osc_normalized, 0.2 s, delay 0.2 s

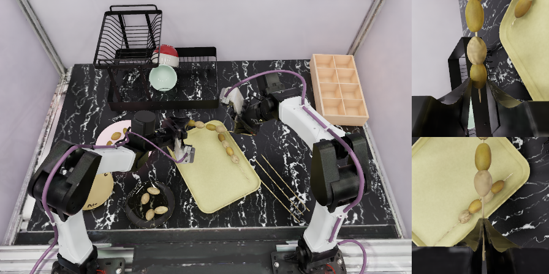R 383 -131 131, 21 67 -71, 95 -30 0, 1. L 424 25 116, 46 -82 -34, -39 15 -91, 19. Camera -151 -25 956, 53 -1 -85, -4 -100 -1

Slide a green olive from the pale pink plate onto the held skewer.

[-0.001, -0.003, 0.001, 0.000, 0.000, 0.000, 1.00, -0.001, -0.002, -0.001, 0.002, 0.000, 0.004, 0.61]
